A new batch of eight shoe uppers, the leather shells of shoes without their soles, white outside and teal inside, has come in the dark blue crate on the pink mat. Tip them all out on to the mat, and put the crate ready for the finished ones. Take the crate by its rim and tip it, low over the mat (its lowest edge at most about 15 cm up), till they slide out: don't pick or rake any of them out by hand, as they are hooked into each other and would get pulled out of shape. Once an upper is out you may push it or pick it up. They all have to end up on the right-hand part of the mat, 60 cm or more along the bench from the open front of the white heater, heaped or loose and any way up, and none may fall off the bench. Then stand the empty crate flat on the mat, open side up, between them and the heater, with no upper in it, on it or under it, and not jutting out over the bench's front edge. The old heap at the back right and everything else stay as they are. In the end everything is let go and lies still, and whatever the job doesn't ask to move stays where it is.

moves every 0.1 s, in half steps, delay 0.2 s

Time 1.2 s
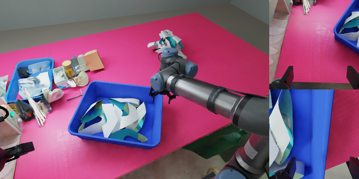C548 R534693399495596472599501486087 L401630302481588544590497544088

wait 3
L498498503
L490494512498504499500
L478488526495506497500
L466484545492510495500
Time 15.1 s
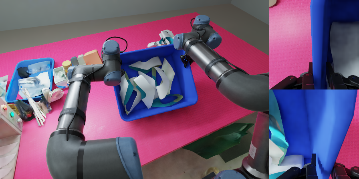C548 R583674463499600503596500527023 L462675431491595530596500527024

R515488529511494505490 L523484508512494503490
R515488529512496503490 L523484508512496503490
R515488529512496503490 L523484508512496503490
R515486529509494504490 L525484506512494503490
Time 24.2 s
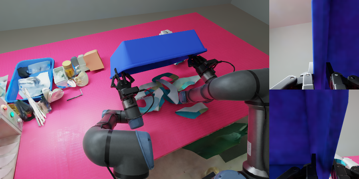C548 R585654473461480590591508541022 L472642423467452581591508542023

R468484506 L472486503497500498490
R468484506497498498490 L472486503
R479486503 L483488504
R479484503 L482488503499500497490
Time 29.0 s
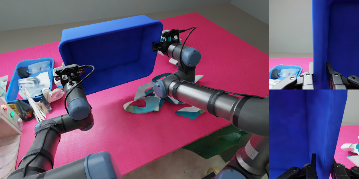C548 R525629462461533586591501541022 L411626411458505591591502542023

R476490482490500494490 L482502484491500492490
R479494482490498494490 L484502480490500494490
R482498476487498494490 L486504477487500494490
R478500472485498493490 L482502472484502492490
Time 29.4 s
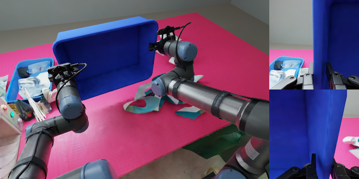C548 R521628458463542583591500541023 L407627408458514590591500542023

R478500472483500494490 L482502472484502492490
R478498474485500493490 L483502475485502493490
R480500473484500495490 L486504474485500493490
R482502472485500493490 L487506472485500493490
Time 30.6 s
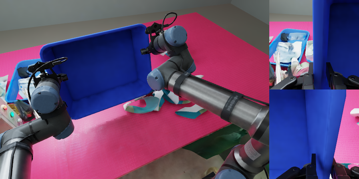C548 R512632445471569566591500541023 L398632394463545581591500542023

R482504472484500495490 L488506474485500493490
R482506472484500495490 L487506472485502493490
R482508472484498492490 L487508472484500492490
R482510472483498494490 L487508472484500492490
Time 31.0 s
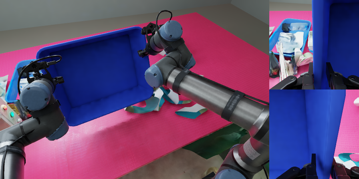C548 R510634439475578557591500541023 L395634389465556575591500542023

R484508473484500492490 L488506474484500495490
R482510472484500495490 L486506474484500495490
R481510474485500493490 L486508474485500493490
R478512474483500494490 L485510476484500492490
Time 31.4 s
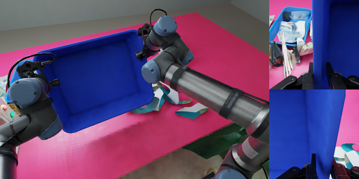C548 R507636434478585549591499541023 L392636384468565569591500542023

R478512474483500494490 L485512476484500492490
R480512475483500494490 L486510477485502493490
R480516475484500495490 L486514477485502493490
R482516476485500493490 L486514477485502493490
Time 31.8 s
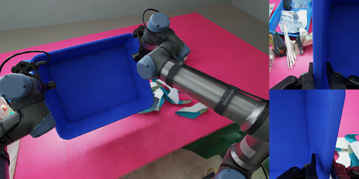C548 R504638430482590541591500541023 L390638380471573562591500542023

R482518476485500493490 L487516480485500493490
R482518476484498492490 L485520479485500493490
R482518476483498494490 L485520479485500493490
R486512481488500497490 L488512485489500495490
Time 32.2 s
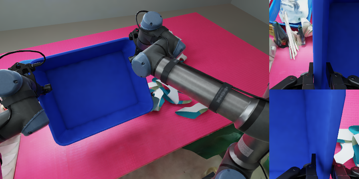C548 R501641425487594531591499541023 L387642375475581554591500542023

R487514482489500495490 L490514486489500495490
R486516481489500495490 L488518485489500495490
R482520479485500493490 L487524480485500493490
R482522479486500496490 L486522481485500493490
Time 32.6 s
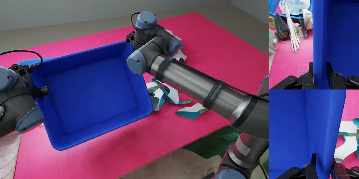C548 R499645422490597523591499541023 L385645371478585547591500542023

R482520479486500496490 L487522480485500493490
R484520480486500496490 L487522482487500494490
R484518480487500494490 L487524482489500495490
R484520480487500494490 L488524485489500495490
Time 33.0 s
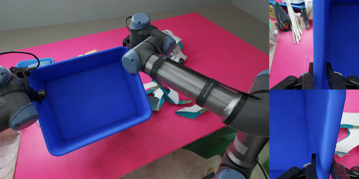C548 R497648419493599515591500541023 L383648368482590540591500542023

R484522480487500494490 L487524482487500494490
R484524480486500496490 L487524482487500494490
R484524480486500496490 L487524482487500494490
R484524480489500495490 L487526482487500494490
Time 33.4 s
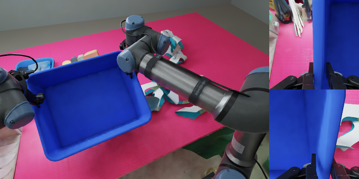C548 R494653415498600506591499541023 L380653364485594532591500542023

R486518484491498496490 L488520485489500495490
R486518484491498496490 L490522486491500496490
R486520484491500496490 L488522485491502496490
R486522481489500495490 L487526482489502495490
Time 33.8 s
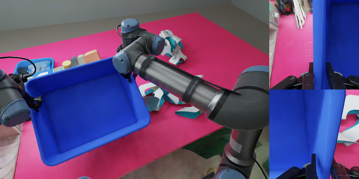C548 R492657412501600499591500541023 L378657361488596525591500542023

R484524480489500495490 L487526482489500495490
R485524483489500495490 L489526484489500495490
R483524482489500495490 L486526484491500496490
R484524480489500495490 L486526484492500495490
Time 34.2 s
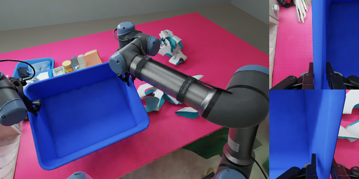C548 R490661409504600492591499541023 L376662358491598518591500542023

R486520484491500496490 L488524485492500495490
R487522482492500497490 L490524486492500495490
R486522484492500497490 L490524486491500496490
R486526484491500496490 L489528484491500496490
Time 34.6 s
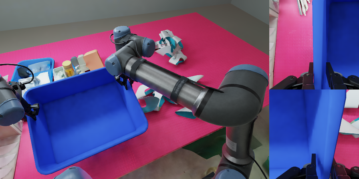C548 R488665406507599486591499541023 L374666355494599513591500542023

R486526484491500496490 L489530484491500496490
R485526483491500496490 L488528485492500497490
R486526481492500497490 L488528485492500497490
R486526481491500496490 L488530485491500496490
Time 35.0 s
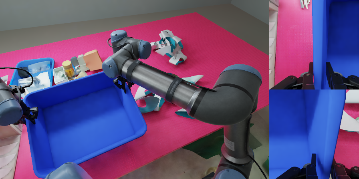C548 R486670404509598481591499541023 L372671352496600507591500542023

R487526482491500496490 L489530484492500495490
R490516489494500498490 L492520490493500496490
R490516489496500500490 L494518491495500497490
R490520489494500498490 L494522491494500498490
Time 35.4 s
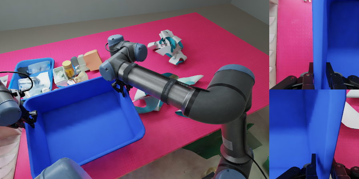C548 R483675401512596475591499541023 L370676350499600502591500542023

R487528487492500497490 L491530487492500497490
R488530485492500497490 L490534486493500496490
R488528485492498497490 L490532486493500496490
R488528485492500497490 L490530486493500496490
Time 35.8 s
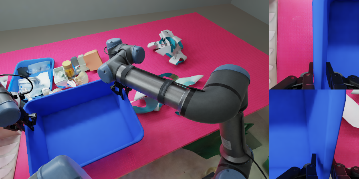C548 R482679399513595472591500541023 L368680348500600498591500542023

R490528486491500496490 L491532487492500497490
R487528487492500497490 L490532486492500497490
R491518492 L494520491494500498490
R491518492497500498490 L493522493495500497490
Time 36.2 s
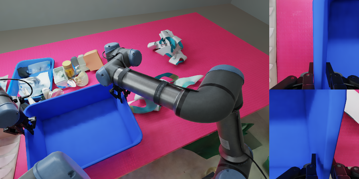C548 R480684397515593467591500541023 L366685346503600494591500542023

R493520493497500498490 L494524494495500497490
R489530491495500497490 L491534492495500497490
R491532492494500498490 L493532493494500498490
R489532491492500497490 L491534492492502497490
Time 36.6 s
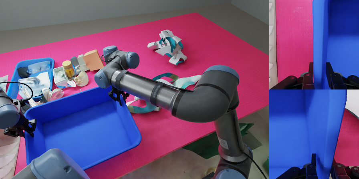C548 R479688395516592465591500541022 L365689344504599491591500542023

R491530492492500497490 L493532493492500497490
R491528492492500497490 L494532491493500496490
R491526492 L494530491
R493520493496500500490 L494522494497500498490
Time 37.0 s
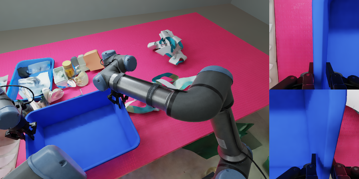C548 R477694394518590461591500541022 L364695343506599486591500541023

R493518496 L496520495
R495520497497500498490 L497520498496500500490
R495520497 L497522498
R495520497497498498490 L497522498497500498490
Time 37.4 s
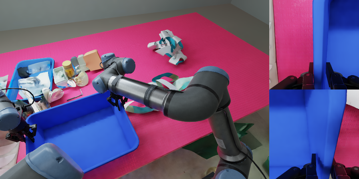C548 R476698393519589459591500541022 L363698342507599485591500542023

R495514497 L498518496
R496514495 L498518496497500498490
R496512495497500501490 L497514498
R496514495 L497514498
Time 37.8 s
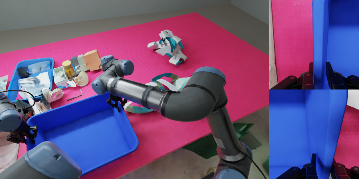C548 R476701393520588458591500542023 L362702341508598483591500542023

R497512498 L498512499
R498508499498500499490 L498512499498500499490
R498508499 L499512497
R497508498 L499512497
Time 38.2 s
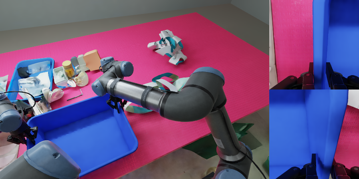C548 R475703392520588457591500542022 L361704341508598482591500542023

R497508498 L499508497
R497506498 L498508499
R498506499498500499490 L501508498498500499490
R498506499 L500510500
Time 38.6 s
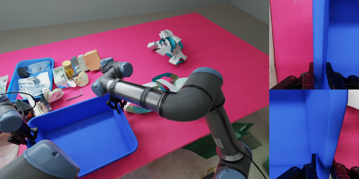C548 R475704392520588456591500542022 L361705341508598481591500542023

R498506499 L498508499
R498504499 L500506500
R497506498 L498506499498500499490
R497506498497500501490 L498508499
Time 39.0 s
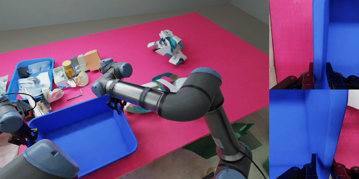C548 R475705392521587456591499542022 L361706341509598481591500542023

R498506496 L499508497
R498506499 L499508497
R498504499 L500508500
R498504499 L500506500
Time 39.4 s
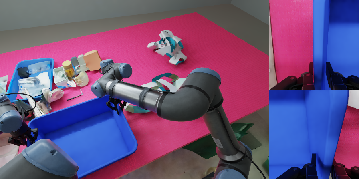C548 R475706392521587455591500542022 L361707340509598480591500542023

L500506500
hold
hold
hold
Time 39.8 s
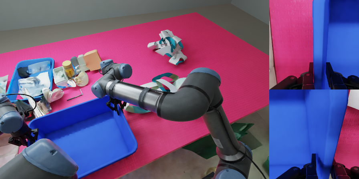C548 R474707392521587455591500542022 L361708340509598480591500542023

R498500499498500499519 L500502500498500499519
R498500499498500499519 L500502500498500499519
R500500500500500500519 L500502500498500499519
R502500501500500500513 L500502500500500500511
hold
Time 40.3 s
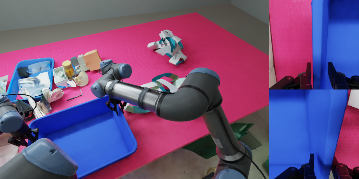C548 R474707391521586454591500541035 L361708340510597479591500542036

hold
hold
hold
hold
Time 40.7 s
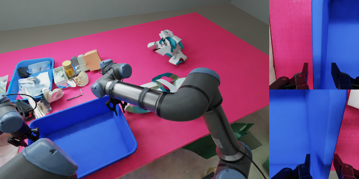C548 R474707391521586454591500541041 L361708340510597479591500542042

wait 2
R500488500500500500506 L500486500500500500507
R500476500500500500506 L500474500500500500507
R500466500500500500506 L500464500500500500506
R500470500 L500470500
R500470500502500501513 L500472500501500503513
R500468500502500501513 L500470500501500503513
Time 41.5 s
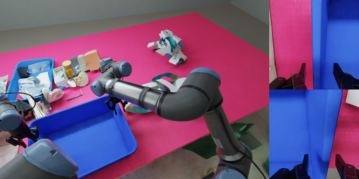C548 R474704391521586454591500541047 L361705340510597479591500542049

R499462502502500501513 L500462500502500501512
R500466500 L500466500
R500468500500500500518 L500466500500500500517
R500466500500500500518 L497466501500500500517
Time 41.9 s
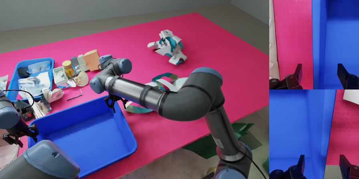C548 R474698391521587454591500541060 L361700340509597479591500542061

R498462499500500500518 L497462501499500502516
R500470500500500500505 L500470500
R500482500 L500482500
R500494500 L500492500
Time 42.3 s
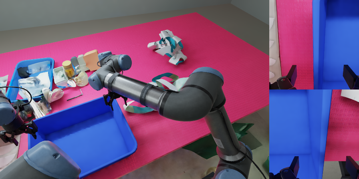C548 R474693391521586454591500541078 L361694340510597479591500542078

L500496500
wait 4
R504492500502500501500
R517474504507498504500
R535446508512498510500
R558418513519496515500
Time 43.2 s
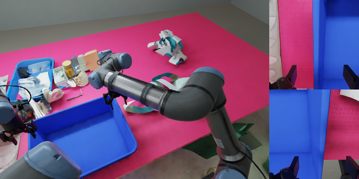C548 R475691391521587455591500541078 L361693340509597479591501542078

R578394515524496518500
R598380510532494521500
R617370506535496523500
R633370500539496525500
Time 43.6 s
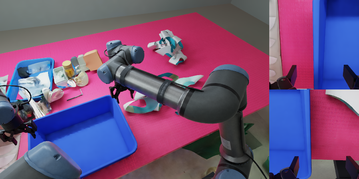C548 R486676393513593466590503544078 L361693340509597479591501542078

R646374494541496524500
R653384484546496525500
R657396477547500523500
R658410473545502522500
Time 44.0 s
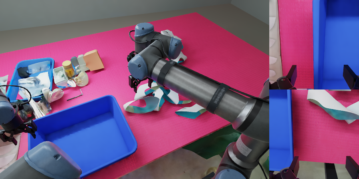C548 R510653393499600491588505547078 L361693340509597479591501542078

R655428469545502519500
R645444467541502517500
R630458467538504515500
R612470470535504513500
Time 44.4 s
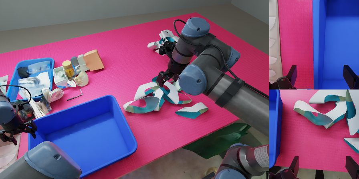C548 R535638389487598516588504548078 L361693340509597479591501542078

R591482473530504509500
R568490479522504507500
R541494488511504505500
R517498496
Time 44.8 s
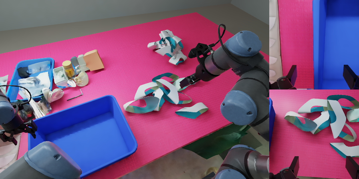C548 R558632382479590539589500547078 L361693340509597479591501542078

hold
hold
hold
hold
